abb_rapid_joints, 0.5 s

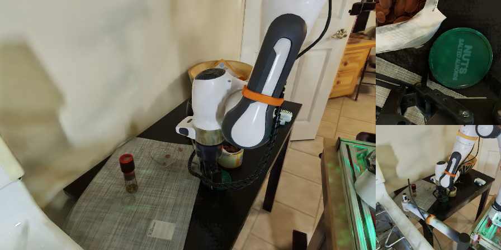R joints 14 22 0 -142 1 166 -27, 453 111 2, 0 0 -100, -62 78 0, 88. Camera 281 588 537, 37 -75 -54, -91 -41 -4
MoveAbsJ [14.2,22.3,-0.5,-142.2,1.4,165.6,-26.9], vmax, fine, tool0;
g_MoveTo 88.4;

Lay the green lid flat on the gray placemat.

MoveAbsJ [13.7,21.7,-0.3,-143.4,1.5,165.9,-27.0], vmax, fine, tool0;
